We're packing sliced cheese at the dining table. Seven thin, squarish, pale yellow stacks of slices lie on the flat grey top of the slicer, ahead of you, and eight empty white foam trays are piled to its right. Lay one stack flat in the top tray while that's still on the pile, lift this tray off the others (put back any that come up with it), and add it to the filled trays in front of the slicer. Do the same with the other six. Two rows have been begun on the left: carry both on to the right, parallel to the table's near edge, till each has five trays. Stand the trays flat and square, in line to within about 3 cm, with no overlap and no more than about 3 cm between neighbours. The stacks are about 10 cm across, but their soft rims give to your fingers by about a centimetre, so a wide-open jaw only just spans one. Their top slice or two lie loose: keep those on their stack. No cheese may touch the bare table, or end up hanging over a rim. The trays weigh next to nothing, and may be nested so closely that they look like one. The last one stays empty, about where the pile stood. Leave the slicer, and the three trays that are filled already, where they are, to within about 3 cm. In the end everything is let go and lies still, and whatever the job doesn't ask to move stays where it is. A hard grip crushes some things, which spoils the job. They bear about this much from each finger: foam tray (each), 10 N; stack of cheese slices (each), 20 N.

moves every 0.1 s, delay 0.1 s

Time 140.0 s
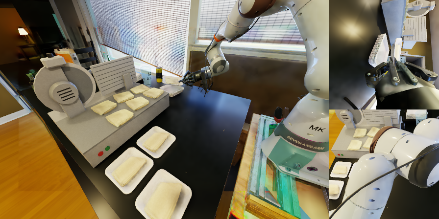C537 R525596463405532500468405501008e593485384

R522504477501486498500
R529503471501482499500
R526501476501485500500
R527501474501484500500
R528502471501481500500
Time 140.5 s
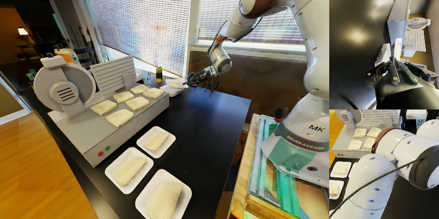C537 R534598454408535484465406495008e595485384

R523503474501483500500
R525503474501482500500
R527504471501480500500
R524504475500482500500
R525503473500481500500
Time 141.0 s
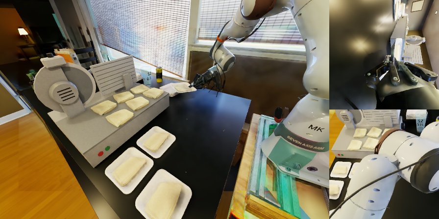C537 R544599442415538463465407486008e597486385

R525503469500480500500
R520502474501483500500
R515500469501482501500
R510498463501480501500
R506498468500482501500
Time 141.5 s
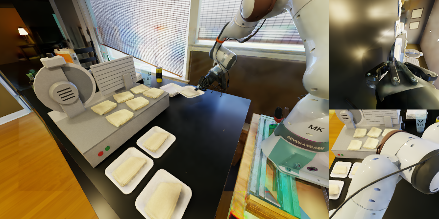C537 R552600432424539447467408479008e597487386

R500496464500483501500
R496494460500483501500
R495492459500484501500
R494492454501486501500
R493490450501489501500
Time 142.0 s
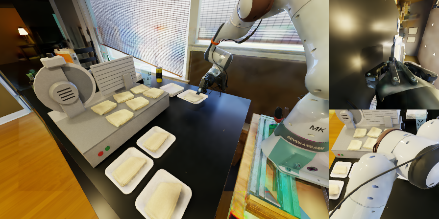C537 R552601419437539432472408473008e593486384

R494489449501491501500
R493490448502495500500
R493493448503498500500
R494494449503499500500
R493495447503500500500
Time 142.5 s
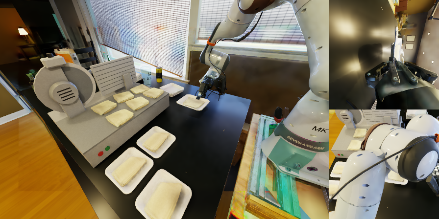C537 R548600400445538425476407471008e589480378

R492495447503501500500
R491495449504502500500
R488495449504503500500
R487494449504503501500
R487494451503503501500
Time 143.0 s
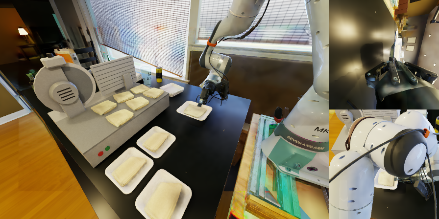C537 R546601384447539425475408470008e587473372

R487494451503503501500
R487495451504503501500
R487495453504503501500
R487495452504503500500
R487495451504503500500
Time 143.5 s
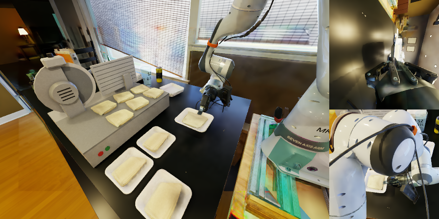C537 R542601365447540425475408469008e586467363

R488496453504503500500
R489496452504503501500
R489496452503503501500
R490496454503503500500
R490496456504503500500
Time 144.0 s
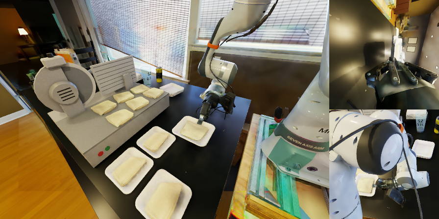C537 R538601348447540425474408469008e585462356

R491497460504503500500
R492496465504503500500
R494496471504502500500
R495496479503502501500
R496496483503503501500
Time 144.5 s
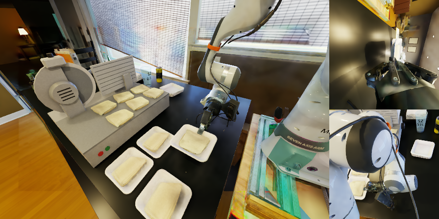C537 R535602335447541426474409468008e584460351

R496497486503503501500
R496497488503503500500
R496497489503502500500
R496497490503502500500
R496497490503502500500
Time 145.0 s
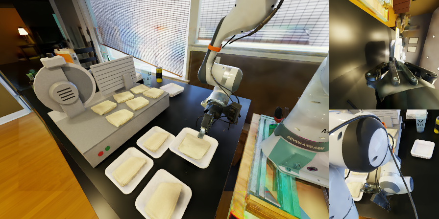C537 R534602330447541426473409468008e584459349

R496497490503502500500
R497497493503502501500
R498497495503502501500
R498498498503502501500
R498498499503502500500
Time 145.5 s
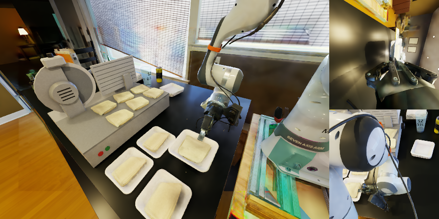C537 R534602328447541426474409468008e584458348

R498498500503502500500
R498497500503502500500
R499497499502502501500
R499497499
hold
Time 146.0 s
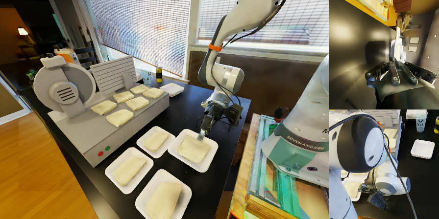C537 R533601328446543428473410467008e585458347

hold
hold
hold
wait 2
R498510499501499499500
R495519499502499498500
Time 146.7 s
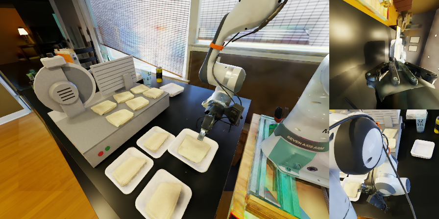C537 R533601328445543429473410466008e585457346

R494526498503498497500
R494529497503498496500
R494528498503498497500
R494526500504498496500
R495523502504499496500
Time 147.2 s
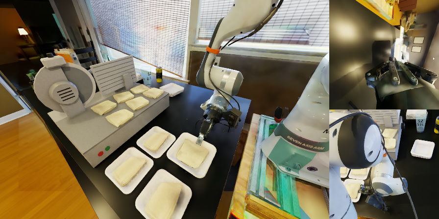C537 R532607326447548430471413461008e582459346

R496520503505499495500
R496516502504499496500
R497515502504499496500
R497515502504500496500
R497515502505500495500
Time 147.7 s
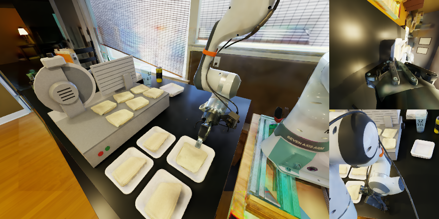C537 R532612326450556433467417455008e579459345

R497513502503500496500
R497509501502499497500
R498507501
R497506502
R497505502
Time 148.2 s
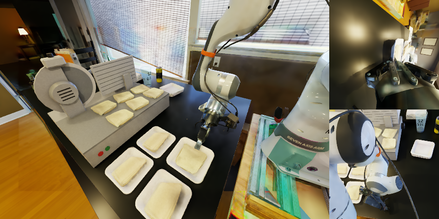C537 R532614326452560436465420452008e578460344

R497505502
R497505502
R498505501
R498504500
R499503500
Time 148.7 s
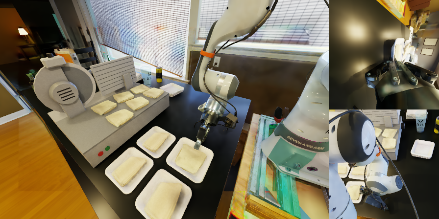C537 R531615327453560436464420452008e577460344

hold
hold
hold
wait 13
R501496500500500501509
R501493500500500501509
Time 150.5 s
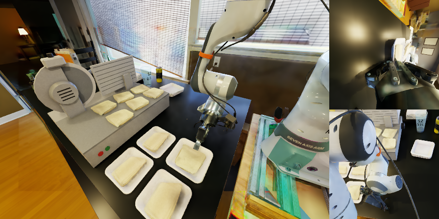C537 R531616327453560435464420452010e577461345

R506488506500500501506
R511483512
R516475517500501499500
R519467520
R517459531502503498500
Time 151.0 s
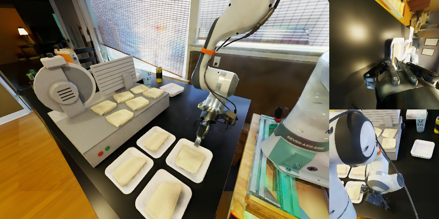C537 R533612331454562436463421451017e582457343

R514454540504503496500
R510461546505504496500
R508471548506504496500
R508482548506503496500
R508492536504502496500
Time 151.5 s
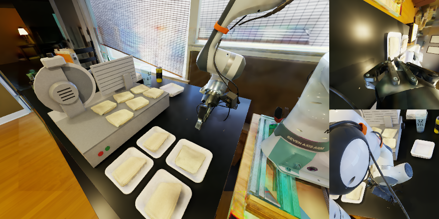C537 R535599348454568442457426448017e595451337

R506496538503502496500
R505498541503501495500
R505498548504501495500
R504500540503501496500
R505500542503502496500
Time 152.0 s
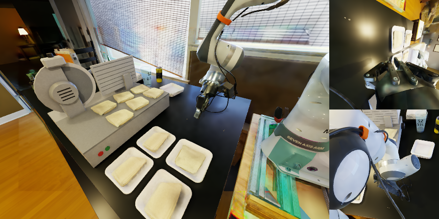C537 R536596362456573447453431445017e598450337

R506502544503501495500
R506502550503501494500
R506504541502501494500
R506505542502501494500
R506506543502501494500
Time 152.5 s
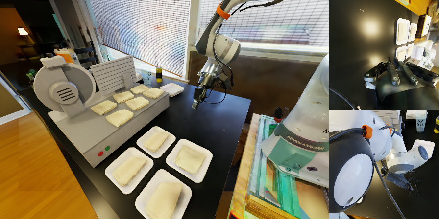C537 R536593376457577453448436443017e598451339

R507505549502501494500
R506506541501500495500
R506506542501500494500
R504506543501500494500
R503506548502500493500
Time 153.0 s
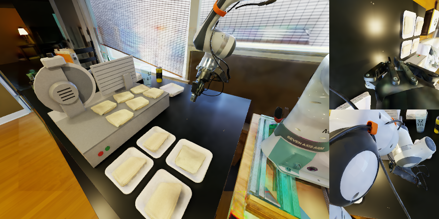C537 R536591389460581458444442441017e596452341

R504506539500500495500
R502507540500500494500
R500508542500500494500
R498508547501500493500
R499509538500500494500
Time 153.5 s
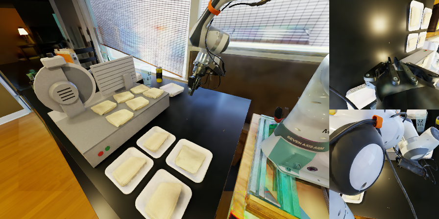C537 R534589406463586464440449439017e592454346

R497510539500500494500
R495511540500500494500
R492511545501500493500
R495512537500499494500
R493513538500499493500
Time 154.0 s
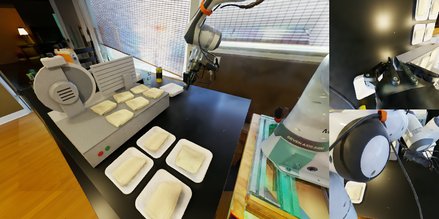C537 R529588420465589470436454438017e587458351

R491514540500499493500
R488514544500500492500
R491514536500499493500
R490516537500499493500
R490516539500500492500
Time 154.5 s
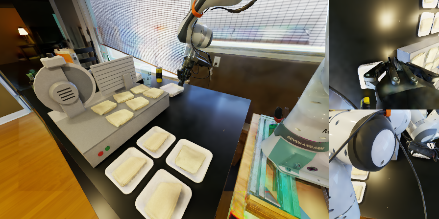C537 R523588433469591474433460438017e581464356

R487516544501500492500
R491516537500499493500
R490517538501499492500
R490517540501500492500
R488517545502500491500
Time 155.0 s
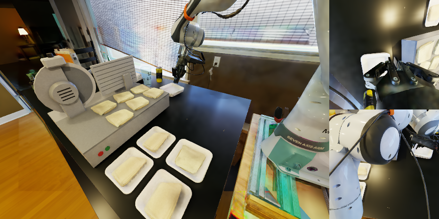C537 R517588445472594479430465438017e576470361

R492517536500499492500
R492518537500499492500
R492519536500499492500
R493518536501499492500
R495518534501499493500
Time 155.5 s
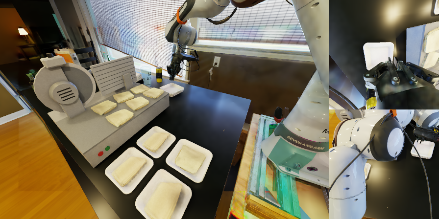C537 R510588458476596484427471438017e571479367

R498519528500499493500
R501519523499499493500
R503519520499499494500
R504518517498499494500
R506518515498499494500
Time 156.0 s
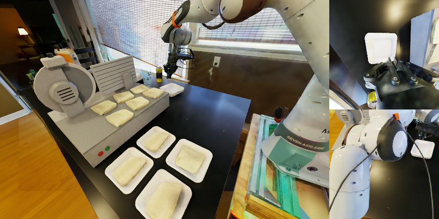C537 R506588466478597487425475439017e568487371

R506517513498499494500
R506518513499498495500
R506518512499498495500
R508518509498498495500
R510518506497498495500
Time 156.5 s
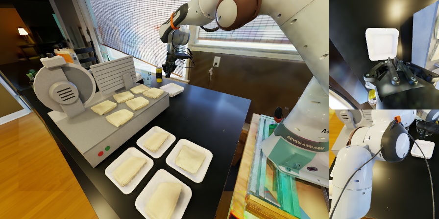C537 R504588470479597489425477439017e567491373

R511518504497498495500
R512517503497498495500
R512517502498498495500
R512517502498498495500
R510516502498499496500
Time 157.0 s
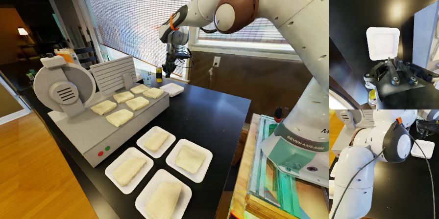C537 R505590470482597487424478438017e567493374

R506511502
R502506501
R500500501
R499497500
R499496499
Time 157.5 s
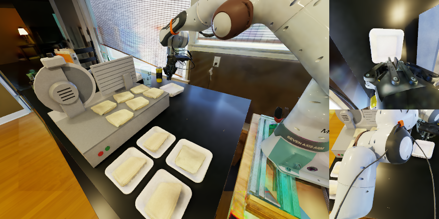C537 R506593471484598486424479438017e566496376

R500497498
R501499498
R501499498
R501499498
R501499498
R501499498
R501499498
R501499498
R501499498
R501499498
R501499498
R501499498
R501499498
hold
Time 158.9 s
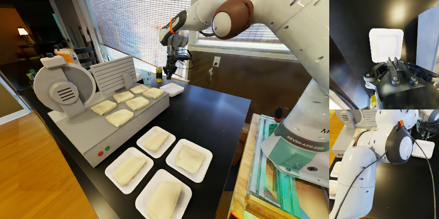C537 R507593471484598486424479438017e567496376

hold
hold
hold
R498501500
hold
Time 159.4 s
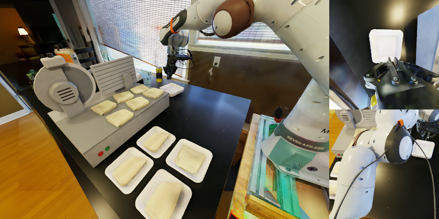C537 R507592471484598486424478439017e567496375

hold
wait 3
R507505503498500504500
R514509506495500507500
R526515510491500512500
R533518512488499516500
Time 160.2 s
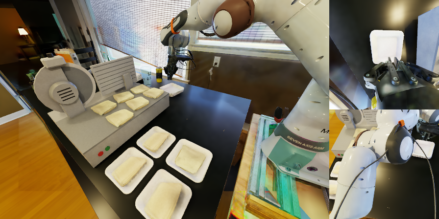C537 R510594471482597483424475440017e569496377

R529517512489499515500
R525517512489499515500
R517516510491499514500
R510514509492498513500
R507512510493498512500
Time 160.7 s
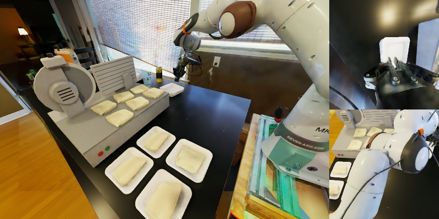C537 R523599473467590471429457445017e578499384

R504510510494498510500
R503509511495498509500
R501508511496499508500
R501507510497499508500
R501507510497499508500
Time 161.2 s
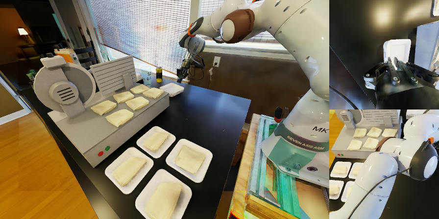C537 R527602475462586466432449447017e582504388

R501506509497498508500
R501506509497499507500
R500505509498499506500
R497504508499499505500
R495502506499499505500
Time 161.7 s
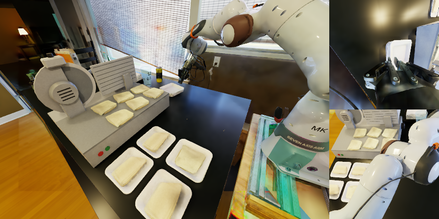C537 R529604476458583463434445449017e585508391

R494501505500498505500
R495501505500499505500
R496501505500499504500
R497501506500499503500
R498500506
